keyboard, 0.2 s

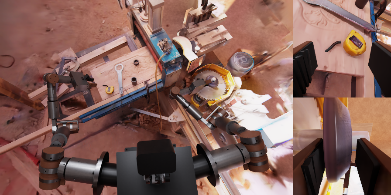R 424 1225 539, 92 10 39, 10 -99 4, 28. L -380 1169 520, 71 68 19, 51 -31 -80, 51. Camera 1291, -1 94 33, 100 1 0

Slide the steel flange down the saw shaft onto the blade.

R> f2 k1 j2 z9 L> x1
